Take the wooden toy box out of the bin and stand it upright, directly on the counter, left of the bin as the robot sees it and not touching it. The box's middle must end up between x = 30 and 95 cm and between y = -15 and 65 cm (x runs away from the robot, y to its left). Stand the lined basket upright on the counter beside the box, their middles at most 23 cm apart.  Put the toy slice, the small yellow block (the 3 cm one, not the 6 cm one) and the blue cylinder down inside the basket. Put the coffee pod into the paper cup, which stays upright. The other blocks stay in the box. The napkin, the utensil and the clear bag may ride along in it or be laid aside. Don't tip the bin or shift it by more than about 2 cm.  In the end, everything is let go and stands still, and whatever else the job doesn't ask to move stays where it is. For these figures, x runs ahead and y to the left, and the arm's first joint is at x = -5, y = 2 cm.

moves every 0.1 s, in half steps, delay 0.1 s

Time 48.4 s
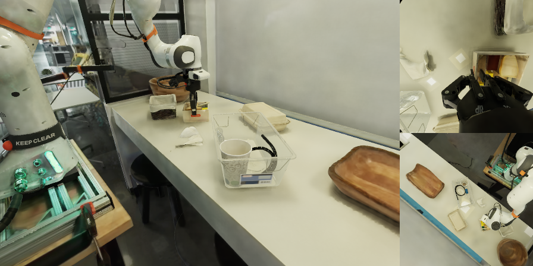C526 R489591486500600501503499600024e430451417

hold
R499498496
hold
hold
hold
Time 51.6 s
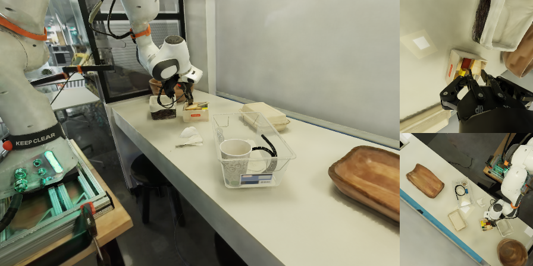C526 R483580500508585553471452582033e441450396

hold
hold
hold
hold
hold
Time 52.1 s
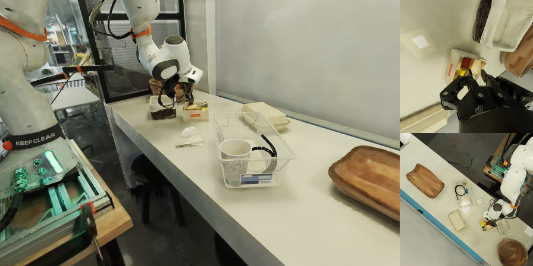C526 R483579500508584553469451582033e441451395

hold
hold
hold
hold
R501520514500504498500
R502542530498508498500
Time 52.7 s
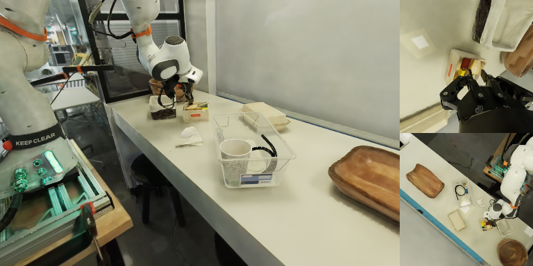C526 R483580500508584553470451582033e441451396

R502558540498510498500
R505564548498512498500
R511552547500510500500
R518540537500508500500
R522532530500506500500
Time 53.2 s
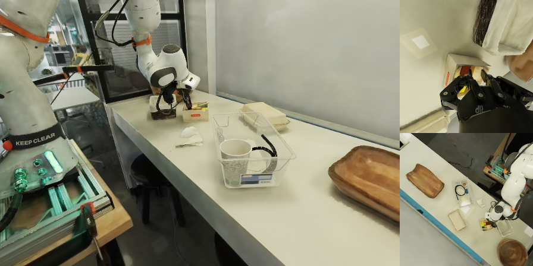C526 R481588505511585552472452583033e442455404

R523526524
R520518520
R516512517
R513508516
R513506512
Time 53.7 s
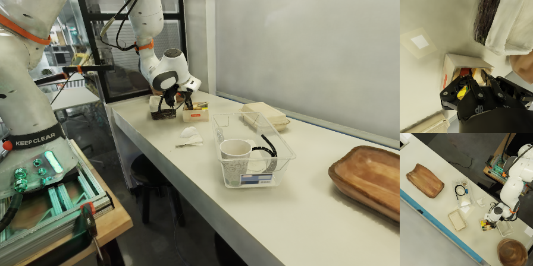C526 R482591507511585552472452583033e443459407

R509500516
R504492520
R498484519
R495478513
R496472509
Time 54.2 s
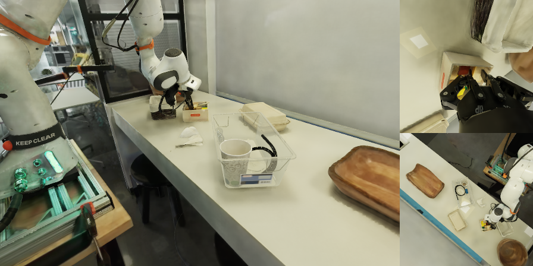C526 R483591510512584552473452584033e442459409

R495466505
R494470501498500502467
R494476499498500502467
R491482496496500503470
R491488494497500505481
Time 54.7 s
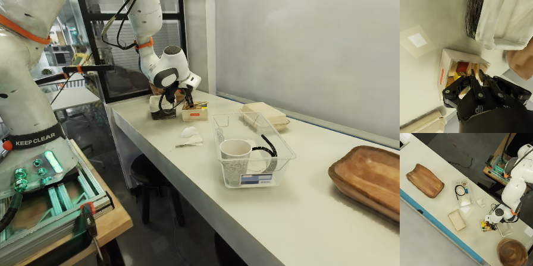C526 R484588512514583553473451583016e441458409

R490490492497500505489
R489500486495500505492
R491504484495500505493
R493504485495500503493
R495504485496500503493
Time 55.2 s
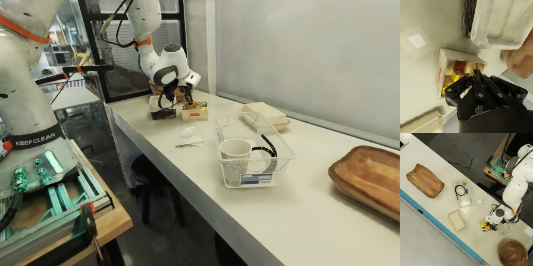C526 R483586513513584553474451583007e440457409

R496504489
R496504491
R495504495
R495504497
R496504499
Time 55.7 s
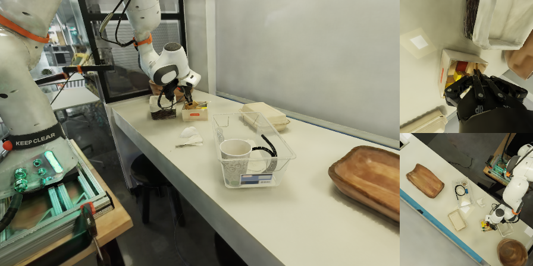C526 R483586511512585552474452584007e440455408

R496504501
R496504501
R496504501
R496504501
R496504501
R498504500
R498504500
R498504500
R498504500
R498504500
R498504500
R498504500
R500486498
R501468494
R501426494
R502384498
R483358518500500500493
R462348532496502501493
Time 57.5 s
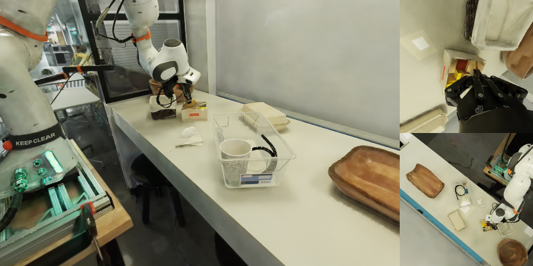C526 R482581509510585551474452584007e437452406

R438382545494502501493
R425416552495504503493
R420448557495504503493
R426466558493506504493
R431472561493506504493
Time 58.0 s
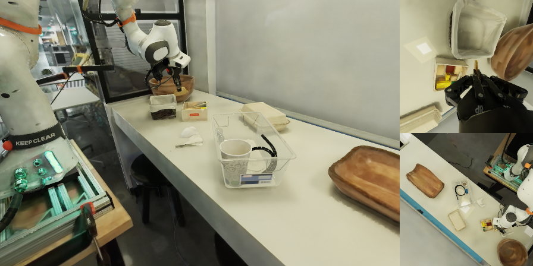C526 R467568516506589546476456587007e424441407

R433470564495506503494
R437466572496504503493
R445466572496502503493
R454466568496502503493
R465468562
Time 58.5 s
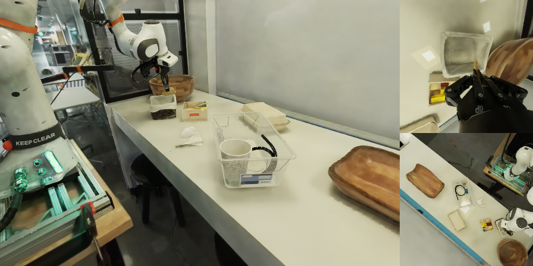C526 R452569522502591540480461590007e416440413

R484468552
R495478546502500498494
R500486543
R502490542502500498493
R501494547
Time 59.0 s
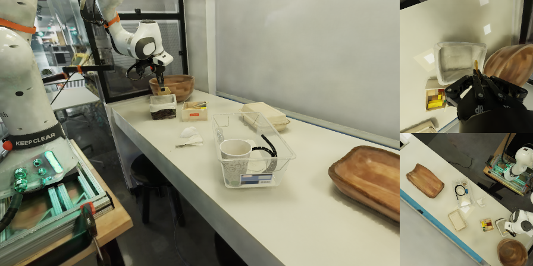C526 R445569526500593537482463591007e414440416

R502496549
R502498549
R504498550506500499494
R504496550
R508492549505500497494
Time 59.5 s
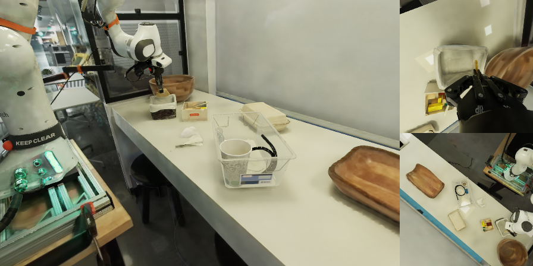C526 R442571526499593536482465592007e413441418

R510486549505500497494
R512482549507500496493
R513480546507500496493
R513480544507500496493
R513482544507500496494
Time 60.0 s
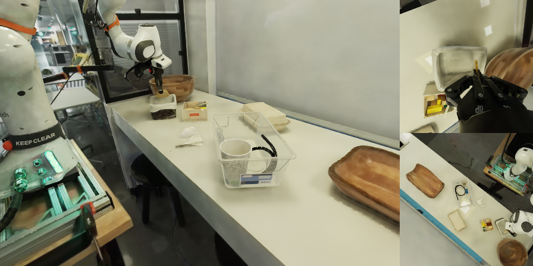C526 R442572527499593535482465592007e414442419

R512484538505500497494
R508490529
R504496518
R498500511
R493500505
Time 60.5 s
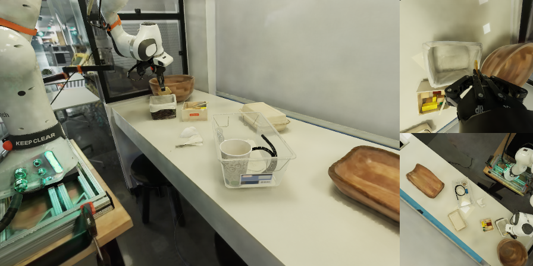C526 R445570532501593538482463591007e414443420

R493500504
R490498502
R490498502
R490498502
R490498502
R492498502
R492498502
R492498502
R488528500499498504494
R485552499500498508494
R485560499500498508494
R488566502500498508494
R501558504
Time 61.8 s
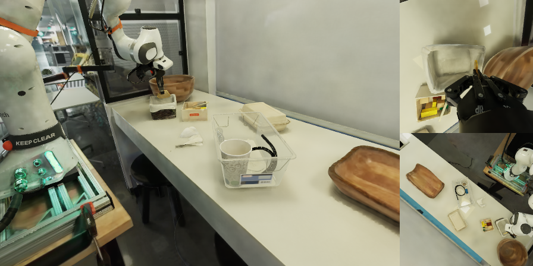C526 R442576531498593536482464592007e416446422

R517548503
R528540498
R536526495
R537522493
R539520492
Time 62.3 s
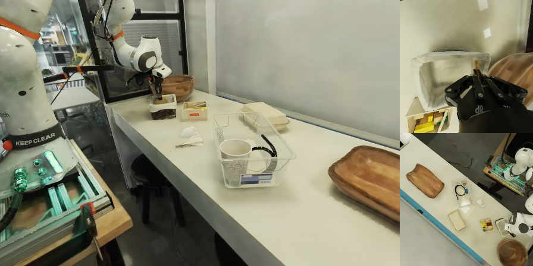C526 R438584533495593536483464592007e418450426

R539520490
R539522490
R539522490
R539522490
R539518490
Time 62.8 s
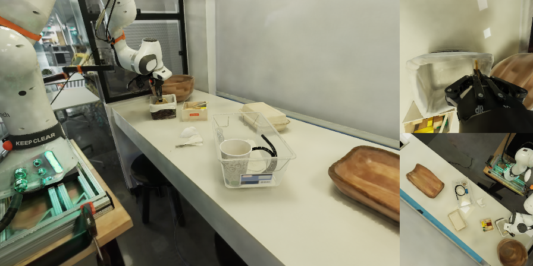C526 R438587533495593536483464592007e419452428

R538512488
R538506488
R538504488503498495494
R538502488503498495516
R538504488503498495516
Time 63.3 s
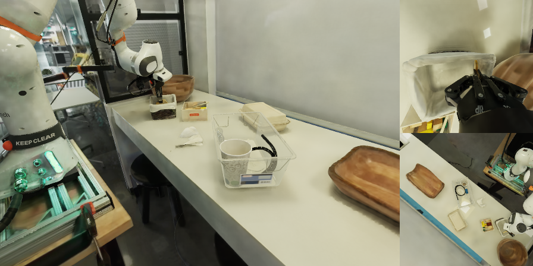C526 R438588533495593536484463592007e420453428

R534504487501500496515
R524504489502500498505
R511502494
hold
R494498499
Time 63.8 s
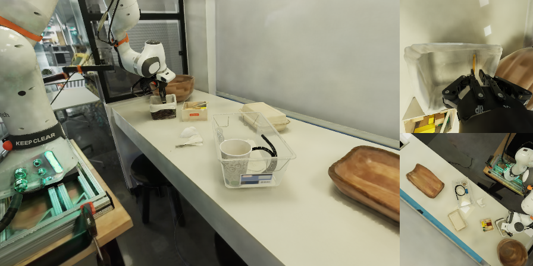C526 R444589532497593537483463591022e421454428

R492498500
R494498499
R496498499
hold
hold
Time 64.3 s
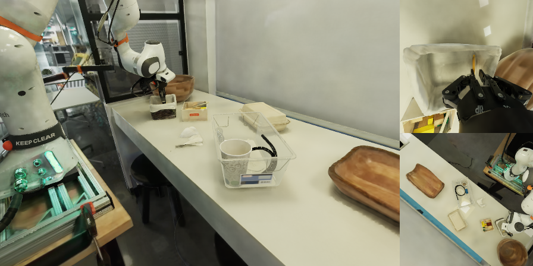C526 R443589532497593538482463591022e421454428

hold
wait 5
R500460498
R500420498
R519392484494502501500
R538380466488506500500
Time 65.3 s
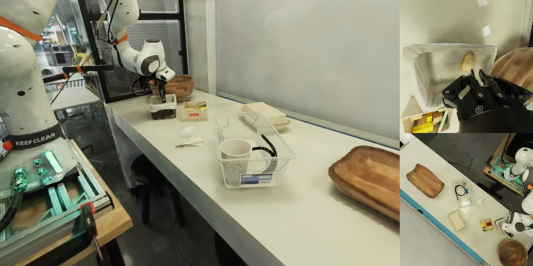C526 R443585533497592539482461590022e421452426

R560410445482510502500
R571442437478514502500
R573474435478516502500
R575492438476516503500
R579498446478514502500
